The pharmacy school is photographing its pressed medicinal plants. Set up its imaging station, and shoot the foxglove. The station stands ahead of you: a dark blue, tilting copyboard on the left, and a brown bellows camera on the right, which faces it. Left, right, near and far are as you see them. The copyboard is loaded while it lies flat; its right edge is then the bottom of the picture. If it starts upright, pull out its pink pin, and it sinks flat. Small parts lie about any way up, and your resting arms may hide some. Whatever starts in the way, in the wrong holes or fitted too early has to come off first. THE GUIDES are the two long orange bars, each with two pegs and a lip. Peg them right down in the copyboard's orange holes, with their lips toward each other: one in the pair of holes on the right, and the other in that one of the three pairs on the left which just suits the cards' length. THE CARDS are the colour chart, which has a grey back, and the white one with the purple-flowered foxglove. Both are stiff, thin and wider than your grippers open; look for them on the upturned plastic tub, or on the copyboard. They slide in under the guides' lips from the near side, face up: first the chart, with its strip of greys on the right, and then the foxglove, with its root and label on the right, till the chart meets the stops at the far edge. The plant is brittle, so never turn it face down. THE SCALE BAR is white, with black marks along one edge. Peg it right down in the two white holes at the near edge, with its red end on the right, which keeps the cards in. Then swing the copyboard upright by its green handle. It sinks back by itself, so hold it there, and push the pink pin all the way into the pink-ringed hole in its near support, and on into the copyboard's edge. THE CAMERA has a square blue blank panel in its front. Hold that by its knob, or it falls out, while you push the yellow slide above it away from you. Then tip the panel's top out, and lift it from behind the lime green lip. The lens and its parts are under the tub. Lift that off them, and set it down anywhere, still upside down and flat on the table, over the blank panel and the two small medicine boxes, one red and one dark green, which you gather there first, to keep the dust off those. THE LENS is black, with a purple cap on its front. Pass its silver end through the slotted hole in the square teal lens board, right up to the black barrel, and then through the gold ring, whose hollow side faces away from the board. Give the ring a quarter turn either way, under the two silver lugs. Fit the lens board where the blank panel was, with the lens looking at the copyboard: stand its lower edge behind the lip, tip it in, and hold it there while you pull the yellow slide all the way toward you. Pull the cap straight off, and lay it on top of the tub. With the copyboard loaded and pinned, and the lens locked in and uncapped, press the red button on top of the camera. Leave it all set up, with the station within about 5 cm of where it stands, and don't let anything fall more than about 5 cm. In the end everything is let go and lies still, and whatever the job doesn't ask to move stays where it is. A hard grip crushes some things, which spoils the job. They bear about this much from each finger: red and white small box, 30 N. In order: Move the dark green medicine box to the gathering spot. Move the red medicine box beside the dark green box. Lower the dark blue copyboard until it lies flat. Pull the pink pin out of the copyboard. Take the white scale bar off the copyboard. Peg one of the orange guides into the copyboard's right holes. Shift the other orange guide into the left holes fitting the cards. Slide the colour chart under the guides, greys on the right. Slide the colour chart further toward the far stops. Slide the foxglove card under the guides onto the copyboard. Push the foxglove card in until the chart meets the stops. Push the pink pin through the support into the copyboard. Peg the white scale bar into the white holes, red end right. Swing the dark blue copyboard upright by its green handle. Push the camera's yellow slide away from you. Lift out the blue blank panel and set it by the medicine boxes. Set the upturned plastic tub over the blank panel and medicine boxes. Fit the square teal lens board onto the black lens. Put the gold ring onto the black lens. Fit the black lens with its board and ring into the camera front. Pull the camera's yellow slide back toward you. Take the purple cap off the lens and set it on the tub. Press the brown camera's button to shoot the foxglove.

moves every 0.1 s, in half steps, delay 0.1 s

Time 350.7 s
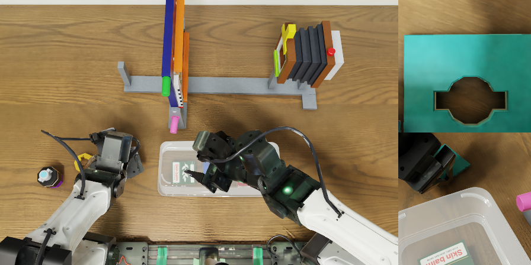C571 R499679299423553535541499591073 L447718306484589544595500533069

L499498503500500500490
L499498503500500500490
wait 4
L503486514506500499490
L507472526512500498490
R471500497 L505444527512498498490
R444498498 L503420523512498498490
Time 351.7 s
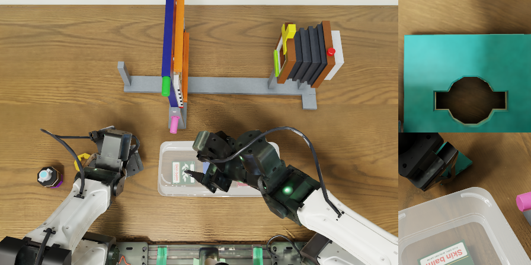C571 R499679299423553535541499591073 L447716307485589544594500533069

R426498497 L502400526514498497490
R444496501498506501500 L501416527517498498490
R441496504496508502500 L489430526511496499490
R432496504496508502500 L477440521504494500490
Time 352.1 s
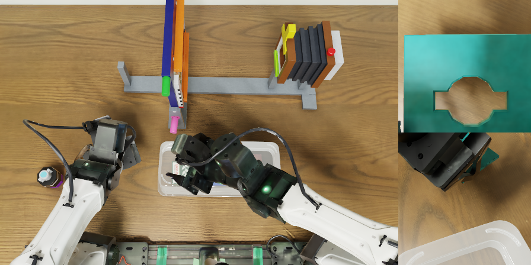C571 R488680297422553533538498592073 L447704310485587546594499534069

R420496502496506502500 L470434525504494500490
R442498502496506502500 L480448522
R443498503498508501500 L480450522504498500490
R434498504498508501500 L474448523500496500490
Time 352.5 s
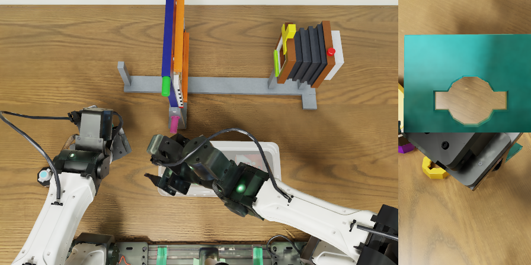C571 R476680297422553533539499592073 L442696312482587545592499538069

R417498501499506503500 L467440531501492502490
R445500502498506501500 L479458525
R447510503498506501500 L474466514502494499490
R441518504498506501500 L463466506497490499490
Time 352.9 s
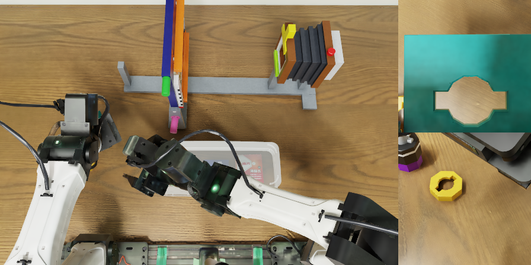C571 R464680297422553534539499592073 L437688316480588543591500542069

R425530499 L452458512497486499490
R449526498 L469468514502492499490
R459536499 L463474506504490500490
R459546504497506504500 L452478496502484499490
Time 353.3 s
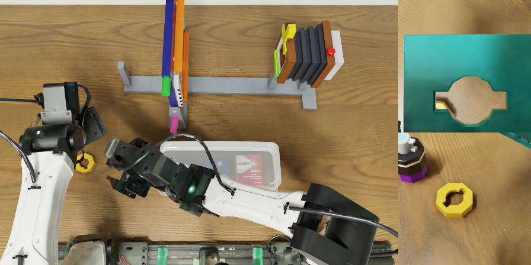C571 R454684297422553534539499592073 L430683316476589539587501549069

R450566500 L437474493503478501490
R469558496495504496500 L457478500503486501490
R473558496 L461492487503484501490
R467552502 L456502473502482499490
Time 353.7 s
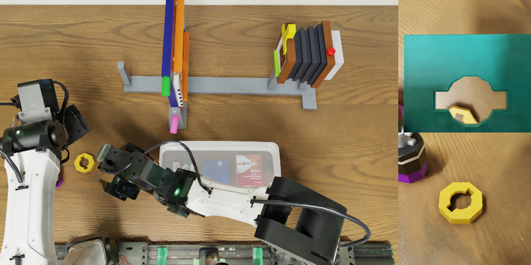C571 R447694297422553534540499592073 L421681315472589536581501559069

R460570501 L445506461502476499490
R476564497 L462508468502482499490
R476550506 L476518454502486499490
R467530515 L480530438502486499490
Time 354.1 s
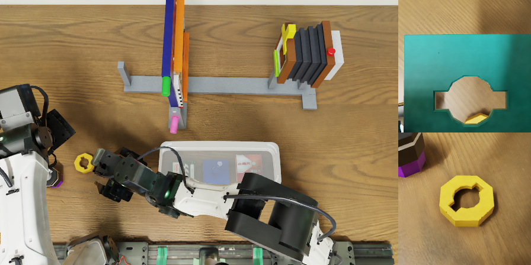C571 R442703297423553535540499592073 L412681310468589533573501568069

R459524522 L477532431503484501490
R478524514 L483534434504486503490
R492518506 L489536440503490501490
R499508503 L492536447501492502490
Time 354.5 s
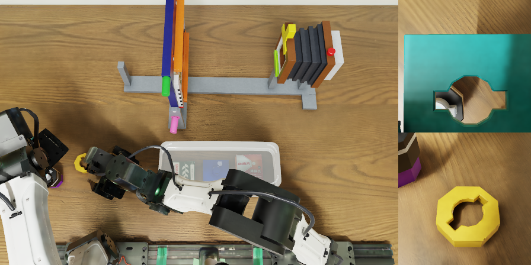C571 R437706299422553535540499592073 L408686299465589529565501576069

R499504503 L494530460
R499506503 L499524473503498501490
R499506503 L503524485
R501506502 L503526494
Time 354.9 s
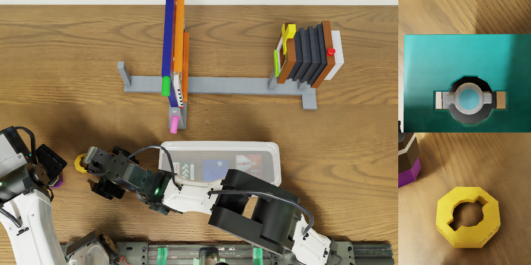C571 R437706300422552535540499591073 L406690292463589527562502578069

R503506501 L504530495
R501504502 L504528495
L504526495
L504526495
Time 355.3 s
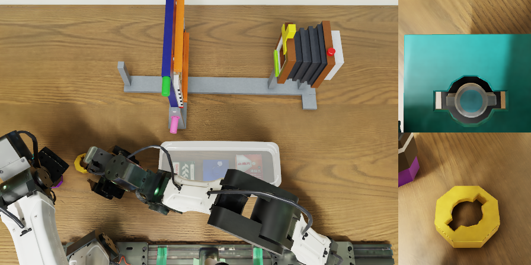C571 R437707300423553535541500591073 L406693292463589528562501578069

L504526495
L505522497
L505516497
L505512497
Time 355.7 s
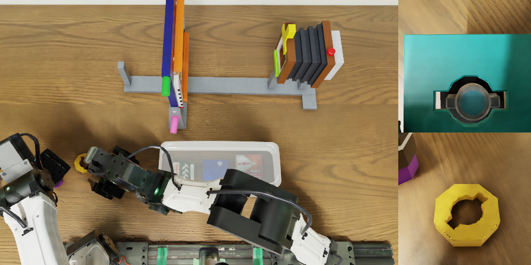C571 R437707300423553535541500591073 L406695292463589528562501578069

L505512497
L505512497
L505512497
L504506498
hold
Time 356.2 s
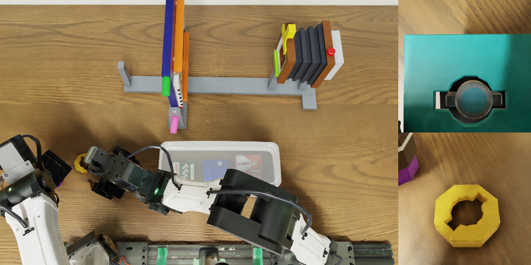C571 R437707300423553535541500591073 L407697291463589528562501578069

hold
hold
hold
hold
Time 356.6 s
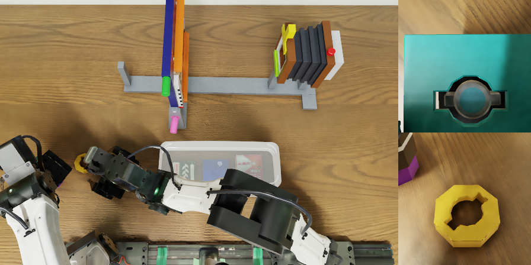C571 R437707300423553535541500591073 L407697291463589529563501578069

L503506501500498500490
L505512502
L504512500
L505512502499494498490
L506514503499492498490
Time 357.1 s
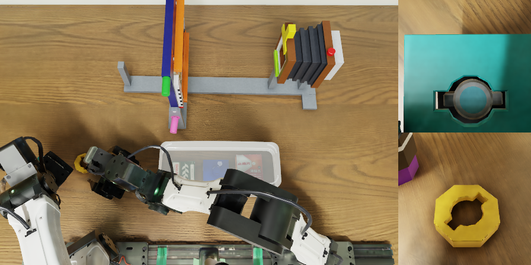C571 R437707300423553535541500591073 L407698291463589529563501578069

L505512502499492498490
L501510497497492499490
L498506496497494499490
L499504498
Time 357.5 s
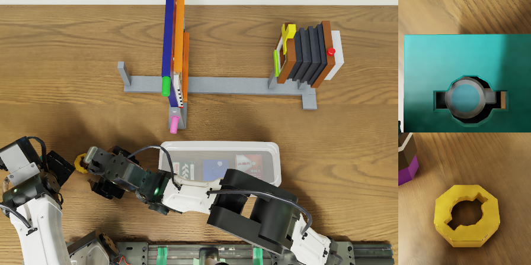C571 R437707300423553535541500591073 L408699292464589529561499579069

L499504498
L499504498
L499504498
L497500499
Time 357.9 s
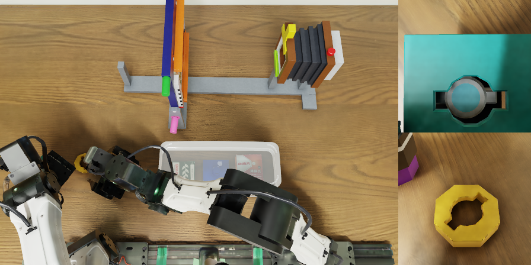C571 R437707300423553535541500591073 L408700292464589528560499580069

hold
hold
hold
hold
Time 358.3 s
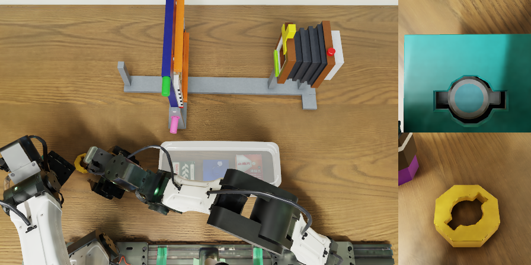C571 R437707300423553535541500591073 L408700291463589527560500580069

L498502501
L497508499
L497512499
L500516496
L501520493
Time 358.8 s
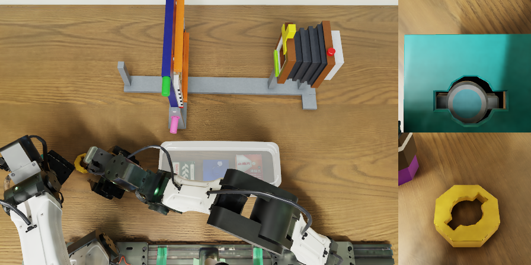C571 R437707300423553535541500591073 L407700292463589528560500580069

L499520494
L501518493
L502512495
L500508496
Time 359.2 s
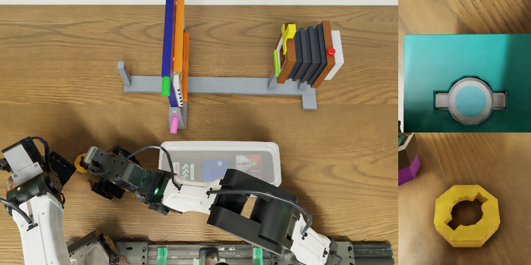C571 R437707300423553535541500591073 L407702292463589528560500580069

L500506496
L500506496
L500506496
L501504497
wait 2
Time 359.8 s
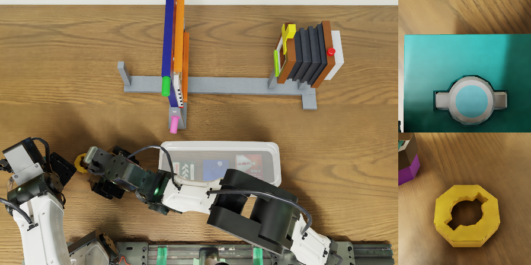C571 R437707300423553535541500591073 L408703291463589527560500580069

hold
hold
hold
hold
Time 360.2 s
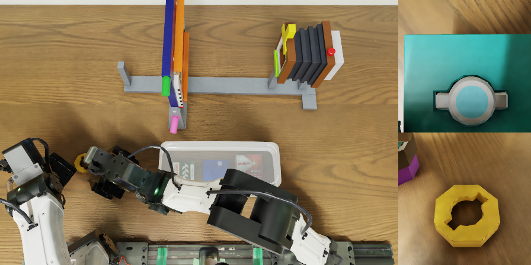C571 R437707300423553535541500591073 L407703291463589527560500580069

L501506502
L501510502
L500512500
L500514500
L500510500
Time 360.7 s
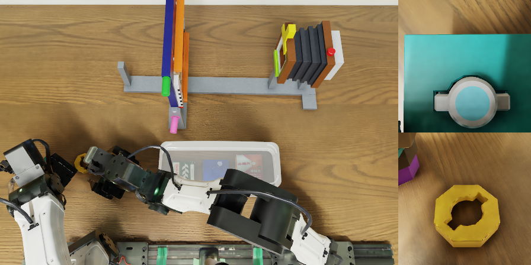C571 R437707300423553535541500591073 L407704291463589528560500580069

L502506499
hold
hold
hold
L502504499
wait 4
L502502499498500501525
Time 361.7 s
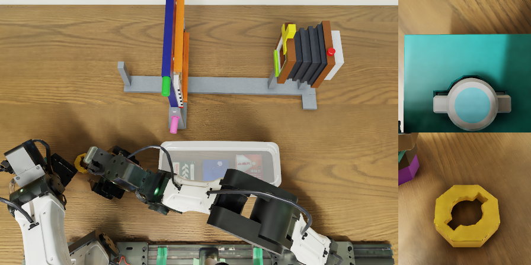C571 R437707300423553535541500591073 L407705291463589528560500580069

L502500499500500500525
L500498500500500500515
L497490504
L497490504
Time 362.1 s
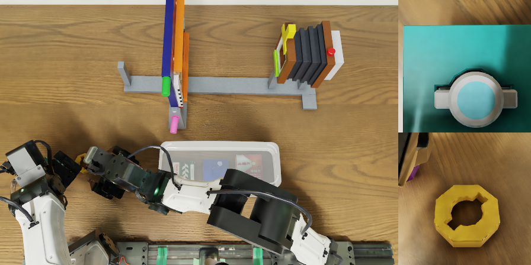C571 R437707300423553535541500591073 L408706291464589526560501580093

L498490505
L498490505
L497490504
L497492504
L497492504
L497494504
L497494504
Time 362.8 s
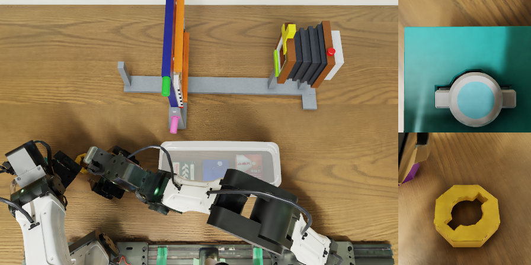C571 R437707300423553535541500591073 L408706291463589527560500580093

L498494505
L499496503
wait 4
L499496503501500502500
L497492504504500503500
R498502501 L497462506
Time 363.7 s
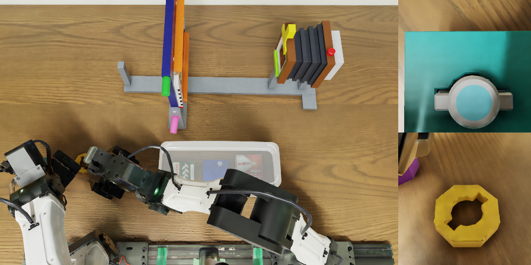C571 R437707300423553535541500591073 L407705291463589528560500580093

R496506502501498502500 L493436508506500503500
R496506500 L491438514507498505500
R494508501 L480438506505500504500
R493512499 L470442491
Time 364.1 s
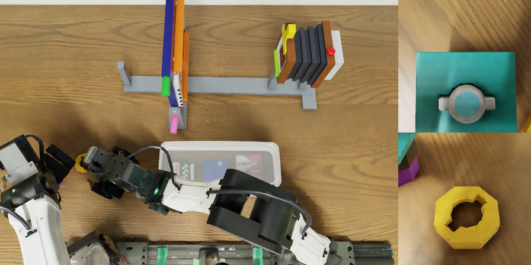C571 R436707300422552535541500591073 L407696292462587530560499580093

R494510501 L463438490
R486514503500496500500 L458440486497504499500
R480518506 L458448481494506497500
R479520507 L458456481493508495500
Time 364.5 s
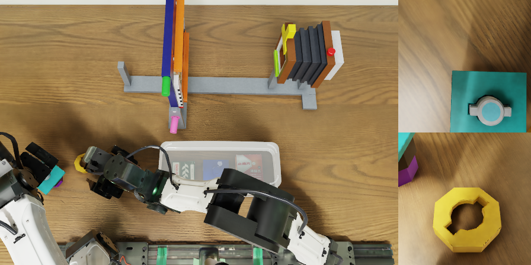C571 R435708300422552535541500591073 L400684289460587528557500582093

R473528510 L476476493496508497500
R470528512 L491496500496510497500
R471528513 L501508502496508497500
R478528510 L500508500
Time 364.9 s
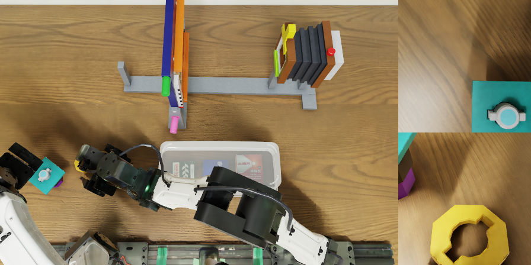C571 R430711302422551535541499591073 L396679288461588528559501581093

R481524508 L498506501
R486522508 L498506501
R491518505 L498506501
R491520505
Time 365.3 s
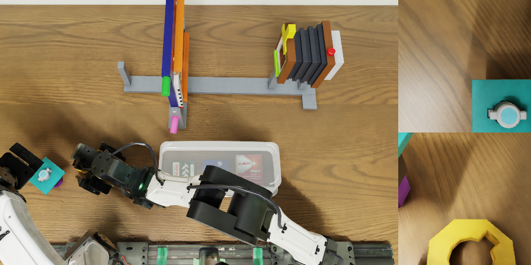C571 R426713304422551535541499591073 L396680288462589527560501580093

R491522505
R489522506
R493522504
R497518504
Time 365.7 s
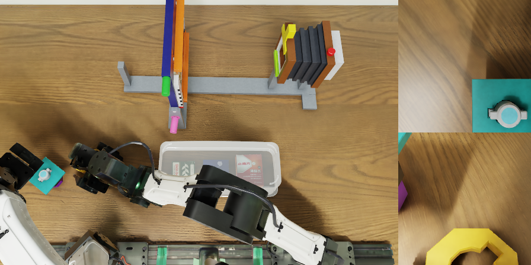C571 R425714304422551535540499591073 L396680288463589527560501580093

R501516502
R501514502
R501514502
R503514501
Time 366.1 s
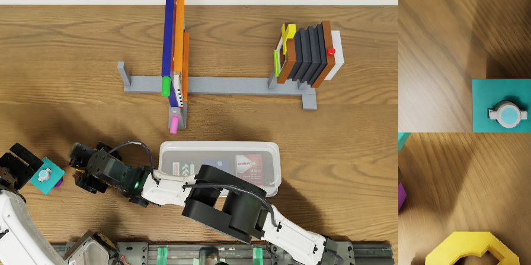C571 R424714305422551535540499591073 L396680288463589527560501580093

R503514501
R504510503
R504506503
R502502504
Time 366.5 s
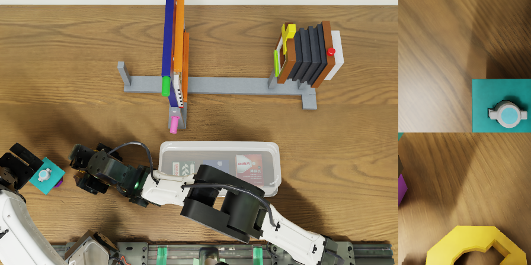C571 R424716304422552534539500592073 L396680288463589527560501580093

hold
hold
hold
hold
R500500500500500500465
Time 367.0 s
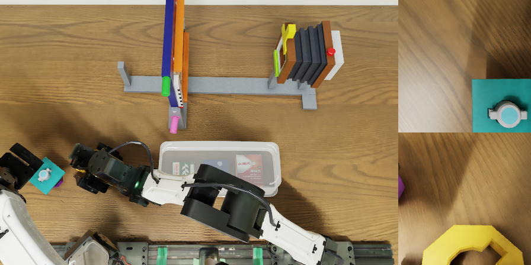C571 R424716305422552534540500592073 L396680288463589527560501580093

R500500500501500502465
R501500502500500500482
R500500500500500500489
R500500500500500500489
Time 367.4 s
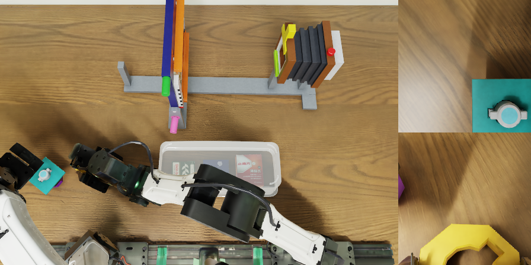C571 R424716305422552534540500592050 L396680288463589527560501580093

R500500500500500500489
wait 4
R506500499
R512500496
R526478489
R539458484497500499490
R548434479
R546412480497500504490
R542392480492502511490
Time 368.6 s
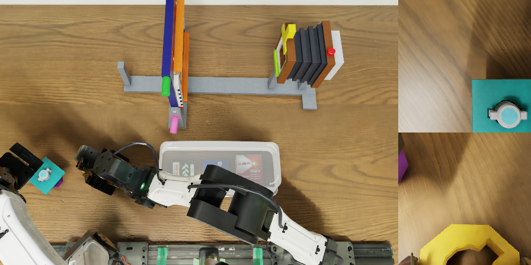C571 R430715302424555533539500592050 L396680288463589527560501580093

R542382480483506516490
R543384479478508518490
R545390478470510520490
R547396477465512519490
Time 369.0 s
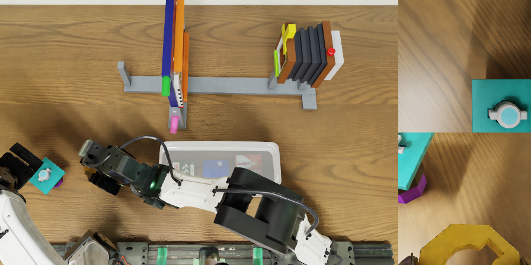C571 R436700300422554531541507591050 L396680288463589527560501580093

R544404476466512518490
R545404474463512520490
R550406471458514518490
R541424476463512515490
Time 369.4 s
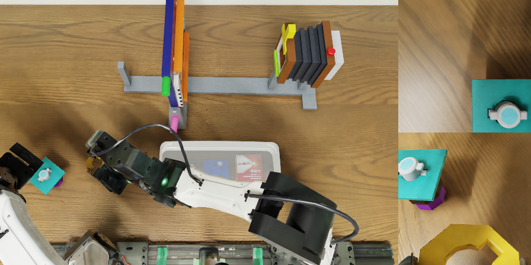C571 R442688298421555527546524586050 L396680288463589527560501580093

R541420476466510518490 L526492502508508498482
R546420471466510516490 L550484505515518494482
R548420472466510516490 L566480505520524494490
R548408472465512519490 L579482508520528491500
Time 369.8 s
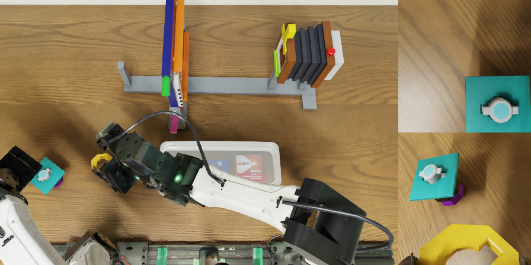C571 R448679295420555522549540577050 L399678288463587532562497578075

R553408472462512518490 L586486508519532490500
R551420473464512517490 L583490510518532491500
R553418476462512518490 L585486511519534490500
R559420475459512517490 L592486512521536489500
